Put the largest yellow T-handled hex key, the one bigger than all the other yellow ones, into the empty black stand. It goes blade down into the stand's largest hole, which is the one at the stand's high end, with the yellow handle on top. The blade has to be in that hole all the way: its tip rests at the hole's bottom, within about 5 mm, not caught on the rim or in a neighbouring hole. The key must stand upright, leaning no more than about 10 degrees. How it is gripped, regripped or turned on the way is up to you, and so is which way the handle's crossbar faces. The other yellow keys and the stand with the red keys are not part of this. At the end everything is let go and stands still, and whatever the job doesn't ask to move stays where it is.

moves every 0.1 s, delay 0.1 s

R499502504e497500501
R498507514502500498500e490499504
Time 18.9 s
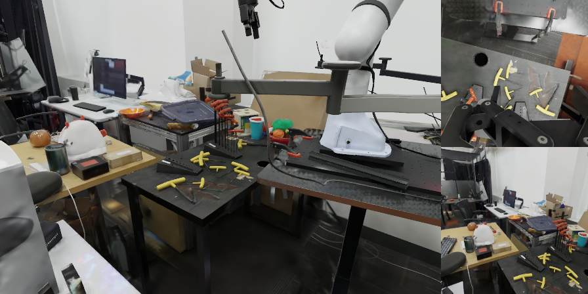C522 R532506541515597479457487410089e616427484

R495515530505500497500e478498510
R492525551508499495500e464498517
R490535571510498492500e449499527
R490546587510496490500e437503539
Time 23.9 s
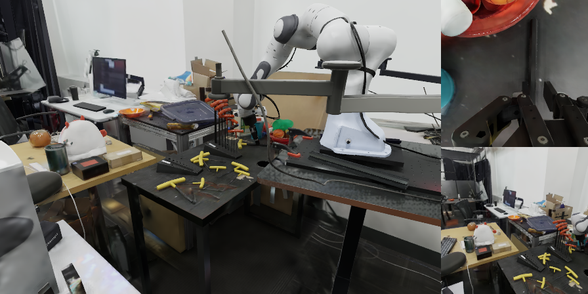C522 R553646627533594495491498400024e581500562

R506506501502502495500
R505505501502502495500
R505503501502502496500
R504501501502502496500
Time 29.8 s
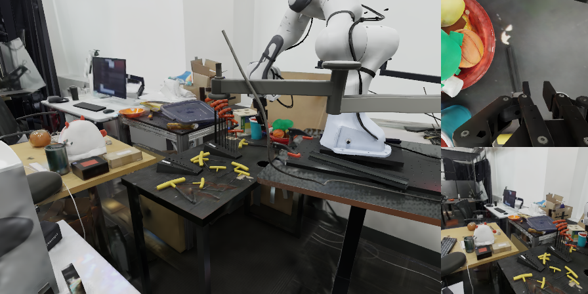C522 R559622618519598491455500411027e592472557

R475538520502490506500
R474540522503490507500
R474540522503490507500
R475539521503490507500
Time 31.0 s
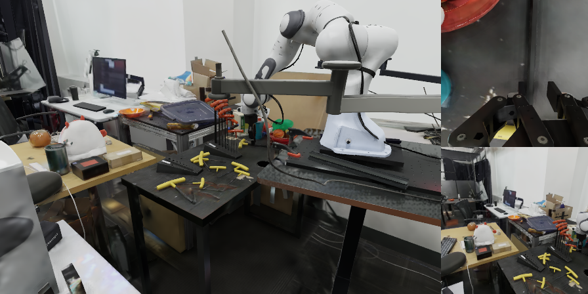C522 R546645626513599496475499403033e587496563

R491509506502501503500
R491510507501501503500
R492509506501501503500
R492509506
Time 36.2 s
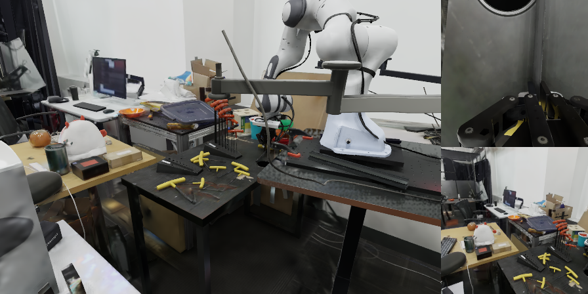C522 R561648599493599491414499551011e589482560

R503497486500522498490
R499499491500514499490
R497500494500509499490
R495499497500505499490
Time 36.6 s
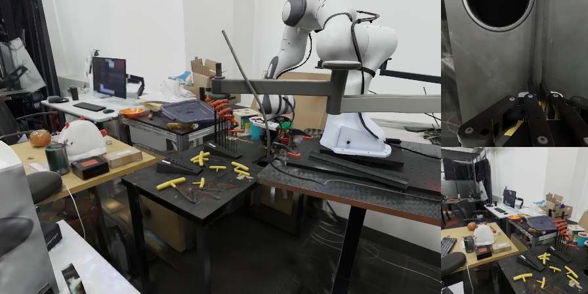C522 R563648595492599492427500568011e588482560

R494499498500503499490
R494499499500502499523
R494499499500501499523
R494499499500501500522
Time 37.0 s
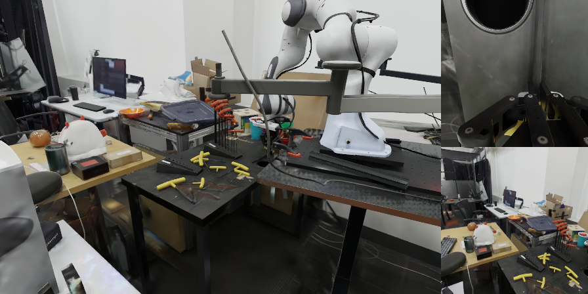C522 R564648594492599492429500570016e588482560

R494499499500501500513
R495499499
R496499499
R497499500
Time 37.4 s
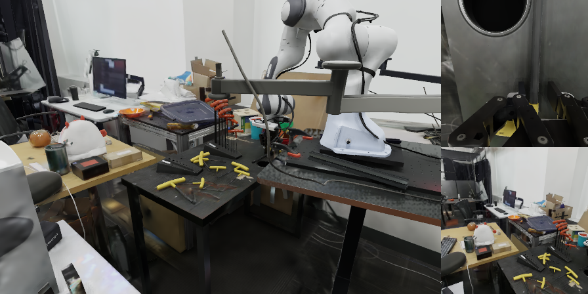C522 R562648594492599492429500571033e588482560

hold
hold
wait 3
R501493500498500501500
R500488500497500503500
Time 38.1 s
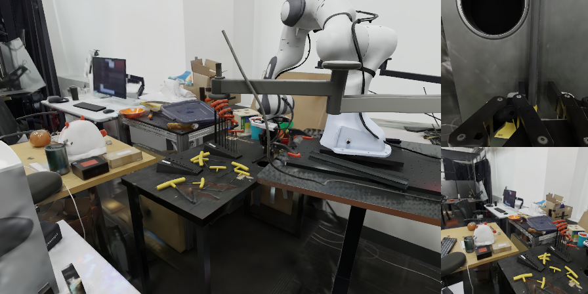C522 R562648594492599492429500571033e588482559

R499485497492500508500
R497483493486500512500
R497484492482498517500
R498487495481498520500
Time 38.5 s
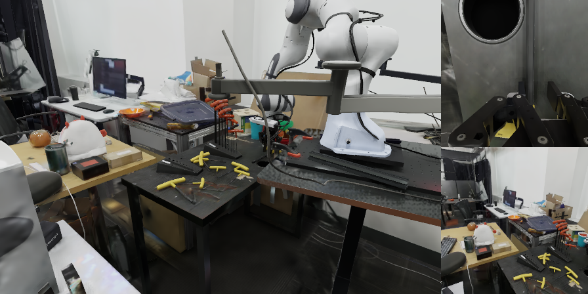C522 R561645593487598486431501572033e594480560

R497491496480498522500
R493497496480498523500
R489504497481498524500
R485510498481499524500
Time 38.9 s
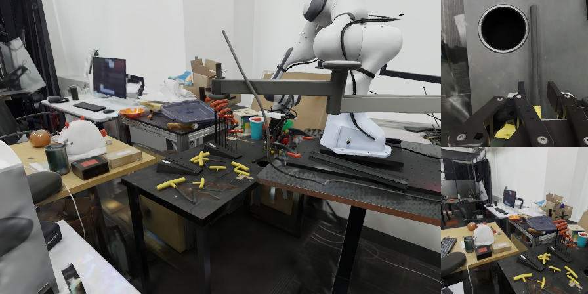C522 R562640591470590467430503572033e611482561

R485514499484499521500
R486517501487499519500
R488517503491499514500
R489515504494499511500
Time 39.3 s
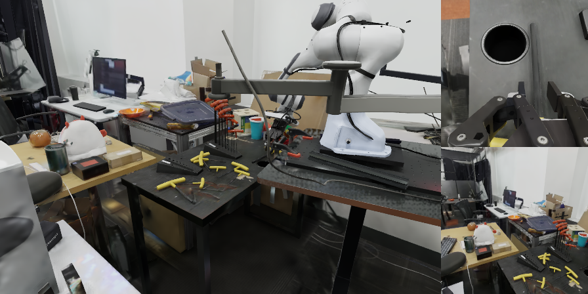C522 R561642589457578454430503571033e620491563

R491512504496500508500
R493508504498500507500
R495505503499499506500
R496502503499499505500
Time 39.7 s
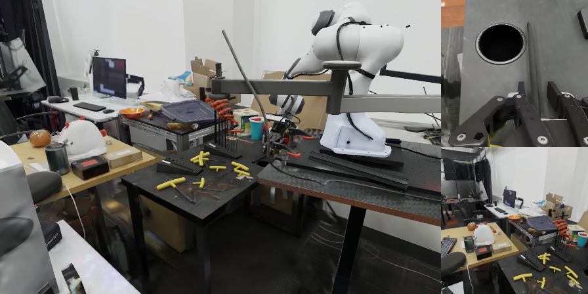C522 R559646590454574452430503571033e621497564

R497501502499499505500
R497500502499499505500
R497500501499499505500
R498501501499500504500
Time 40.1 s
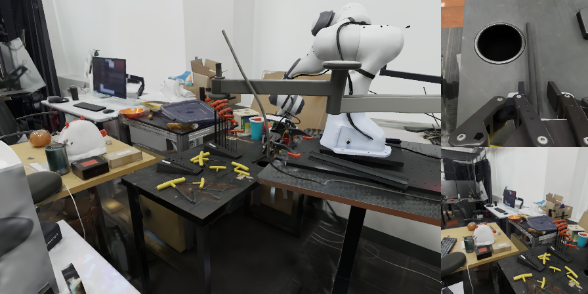C522 R559646590453574451429502571033e621498564

R499501501
hold
hold
hold
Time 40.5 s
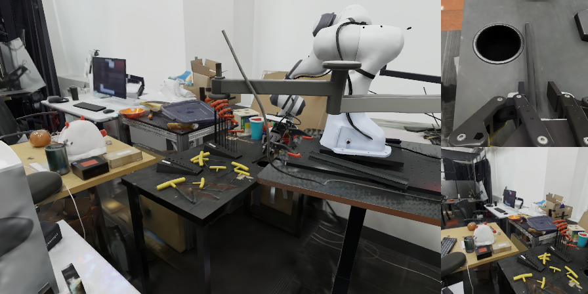C522 R559646590450572451430500571033e623500564

hold
hold
hold
hold
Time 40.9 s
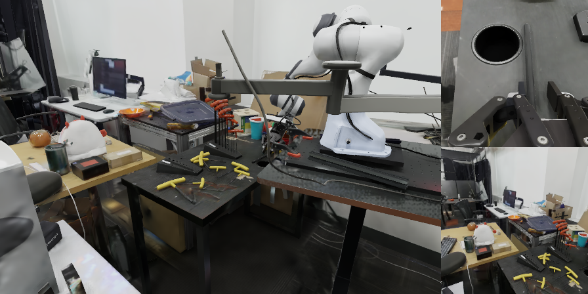C522 R558646591450571451430500571033e623501564

hold
R504500498500499499491
R506501497500500499491
R507501496500500499493
R506501496
R505500497
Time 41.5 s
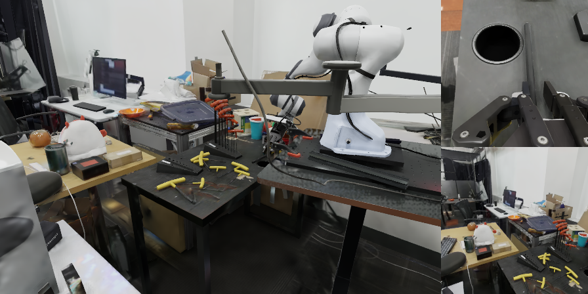C522 R558646590450571451430500571024e623501564

R504500497
R504500497
R504500497
R503499497
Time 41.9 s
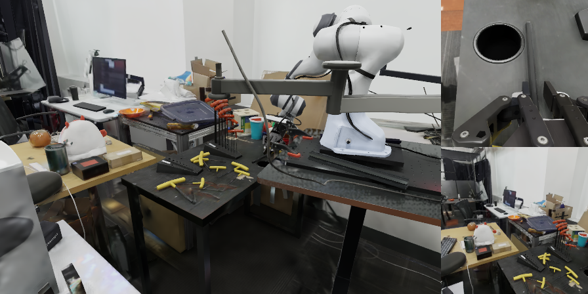C522 R559647590450571451430500571024e623501564

R502499498
R501498499
R501498501
R501498501
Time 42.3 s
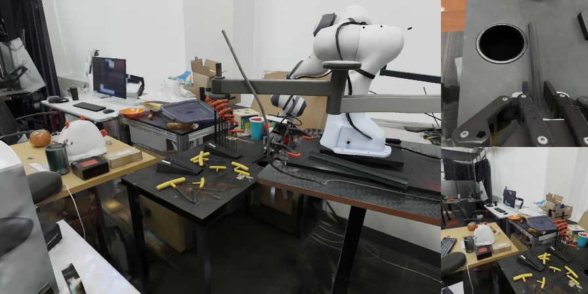C522 R559647589450571450430501571024e623501564

hold
hold
hold
hold
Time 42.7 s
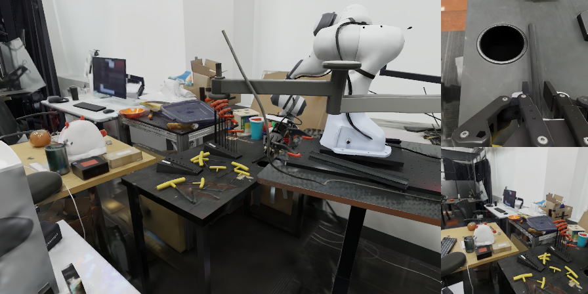C522 R560646589451571450430501571024e623500564

R500502501
R500502501
R499502501
hold
hold
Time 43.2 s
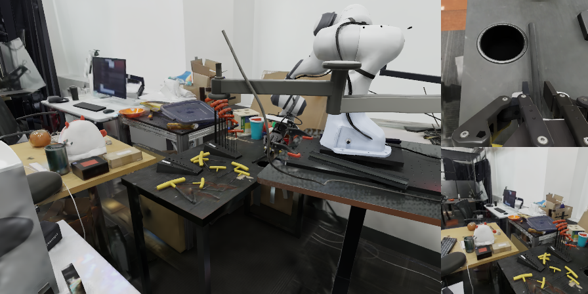C522 R560646590451572451430500571024e623500564

R499503501
R498504502
R498504502500500500476
R498504502500500500476
R498504502500500500479
R498504501500500500489
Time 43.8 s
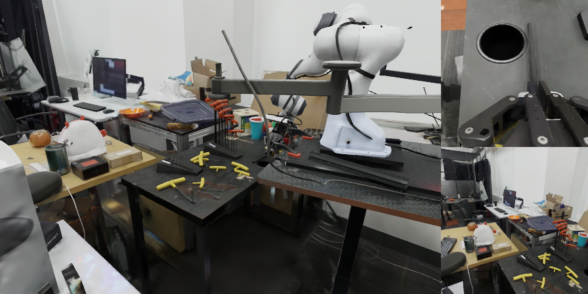C522 R560646590451572451430500571010e623500564

R498504501500500500489
R498504501500500500489
R498504501
R498504501
R498504501
R499504501
R499504501
R499504501
R499504501
R499504501
R499504501
R499504501
R499504501
R499504501
R500504501
R500504501
R500504501
R500504501
R500504501
R500504501500500500514
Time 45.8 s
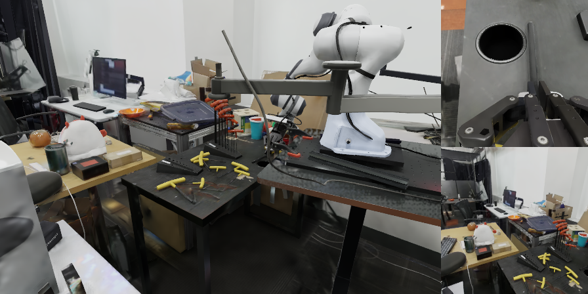C522 R560646590451572451429500571010e623500564

R500504501500500500509
R500504501500500500509
hold
hold
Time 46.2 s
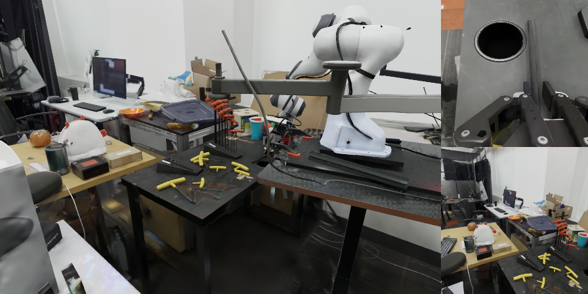C522 R559648590451572451430500571020e623501564

R501498499
R501498499
R501498499
R501498499
R501498499
R501498499
R501498499
R501498499
R501498499
R501498499
R501498499500500500480
R501498499500500500480
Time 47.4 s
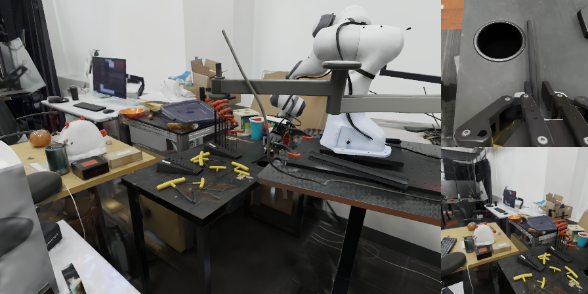C522 R559648590451572451430500571017e623501564

R501498499500500500484
R501498499500500500489
R501498499500500500489
R501498499500500500489
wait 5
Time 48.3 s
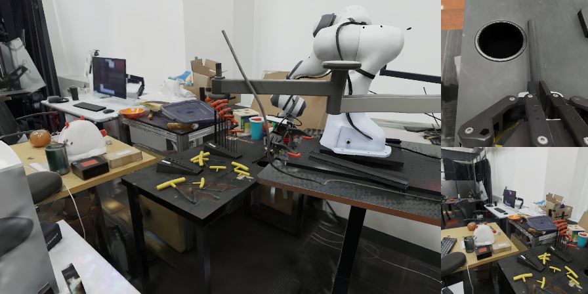C522 R560648590451572451430500571011e623501564

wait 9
R500498500
R500496500
R499491499
R499487498
R499489498
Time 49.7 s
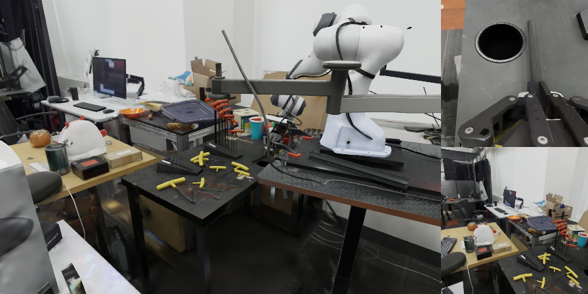C522 R559646590451572451429500571011e623500564

R500492498
R501495499
R500497499
hold
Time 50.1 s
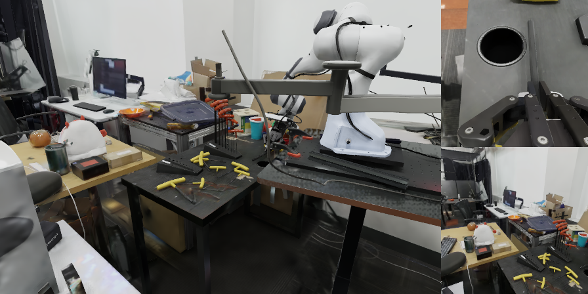C522 R559644590451572451429500570011e623497564

hold
hold
hold
hold
hold
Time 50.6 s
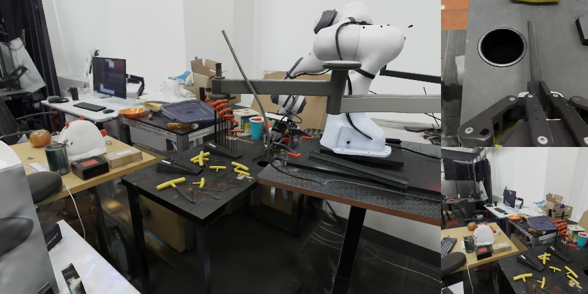C522 R559644589451572451429500570011e623497563

hold
R497495498501500498490
R495491495503500497490
R491482490506500494490
R489475486509500491490
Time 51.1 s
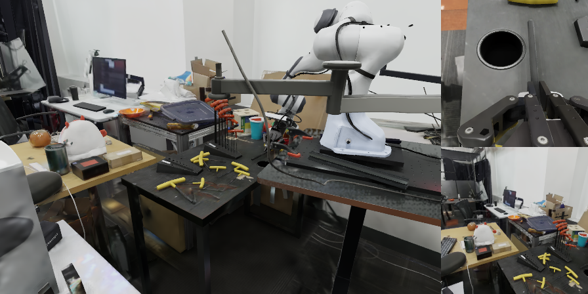C522 R558643589451573452430500571011e623495563

R489464478512499487490
R491455473514498484490
R492445466517496481490
R494437461518495479490
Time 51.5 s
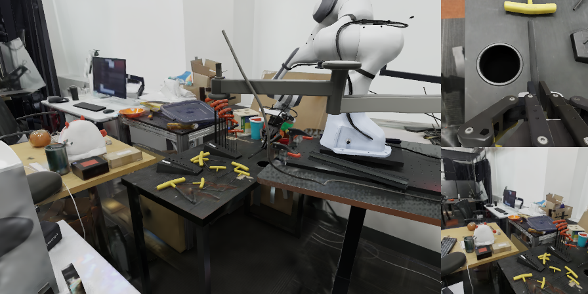C522 R553634584458582460430499572011e618481560

R492433459519494479490
R489431459520494479490
R481434464521493480490
R473438469521492481490
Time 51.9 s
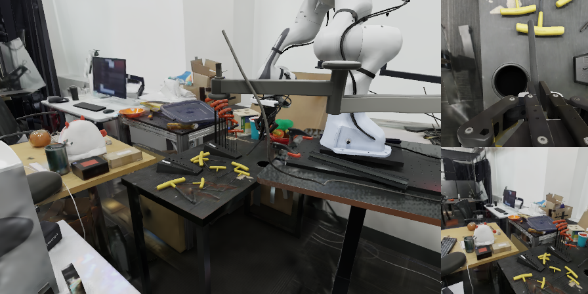C522 R548618572476593473427501568011e603458548

R460446477521491483490
R448452483521490486490
R439460490520489488490
R433467494518489490490
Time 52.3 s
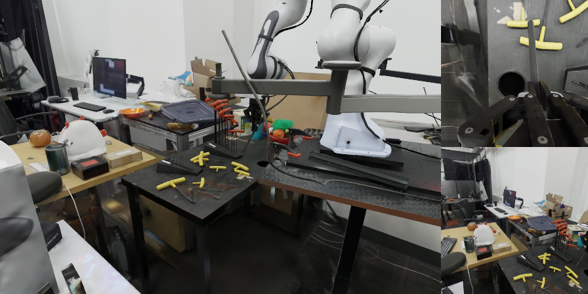C522 R537604562494599489421502562011e584443528

R430475498517488491490
R428481502515487491490
R426486507514486491490
R423490511514485491490
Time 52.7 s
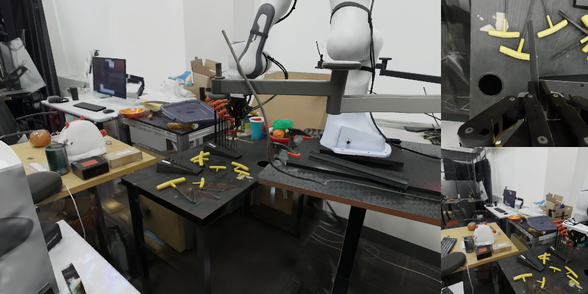C522 R517596557502600506415499552011e573440515

R420496514514484492490
R418502515513483492490
R417507516512482493490
R416510517512481494490
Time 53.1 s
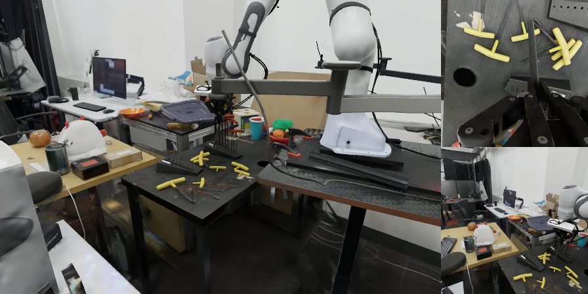C522 R496591556506598518408499539011e564443510

R414513519512480495490
R414514520511479495490
R413517521510478496490
R413519521509476496490
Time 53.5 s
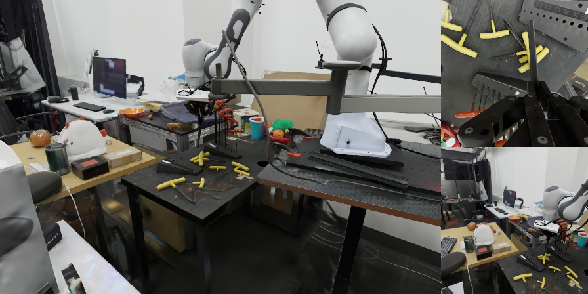C522 R475592557504596528403498522011e554451510

R413522522508474496490
R413526522507473497490
R422529523506474497490
R431531523505476497490
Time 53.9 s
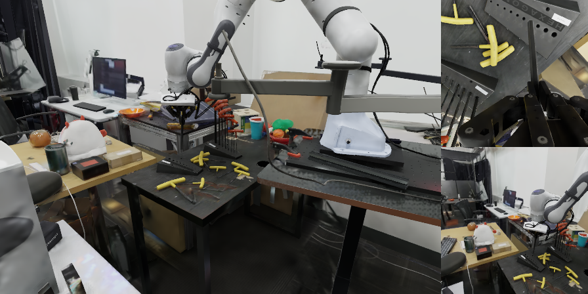C522 R453595561498594533400497501011e544462512

R447530521505480497490
R459527519504484497490
R472520515503488497490
R480513512502491498490
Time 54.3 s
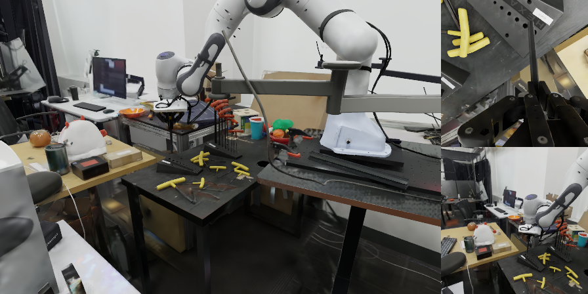C522 R441602565493593535401498486011e538474514

R485508509502493498490
R488505506502494498490
R489505504502494498490
R490506503502495497490
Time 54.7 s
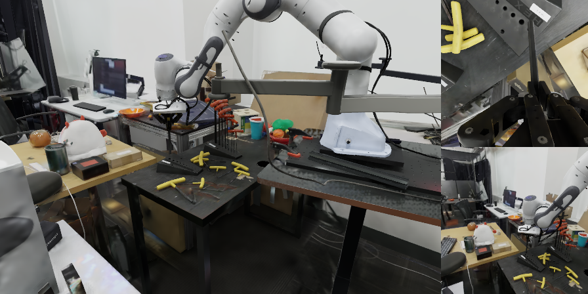C522 R439603566492593535401498483011e537477515

R491506503502496498490
R493504504501497499490
R495501503
R498499502
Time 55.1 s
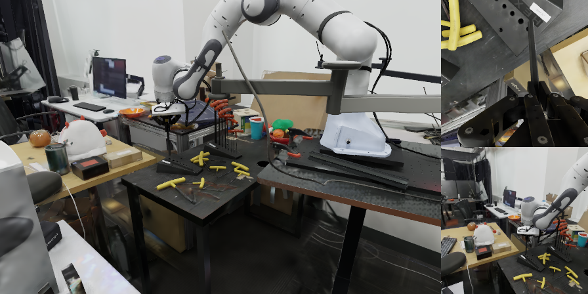C522 R437605567492593536402500479011e536479515

R499497501
R501497500
R501498499
R502499499
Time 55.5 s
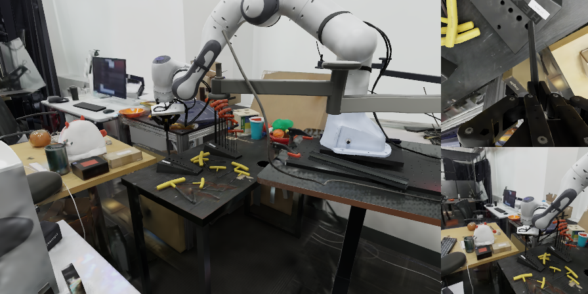C522 R436604567492593536402500479011e536480516

R502499499
R502499499
R502499499
R502499499
R502499499
R501503503
R500506508
R499510510
R497514510
R495515508
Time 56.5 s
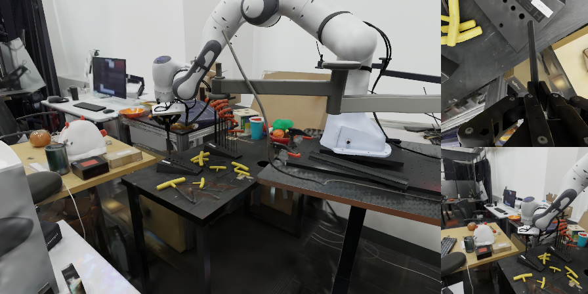C522 R437605569493593536402500479011e536481517

R493515506
R492514505
R492512505
R492510505
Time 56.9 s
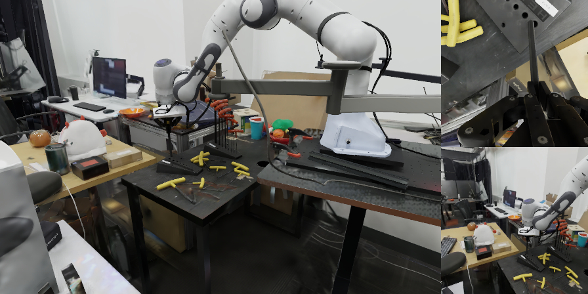C522 R437608570493593536402501479011e535483517

R492509505
R492508504
R492507504
R492507503
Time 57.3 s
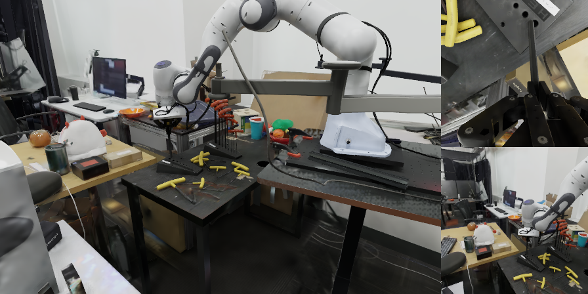C522 R437610571494593536402501479011e535485518

R492507504
R493507504
R493507503
R493506503
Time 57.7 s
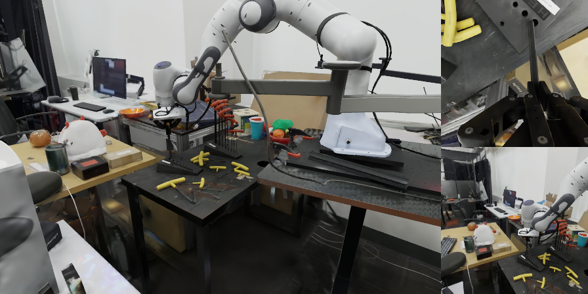C522 R437610572493593536402501479011e535486518

R493505502
R493504502
R494504501
R495504501
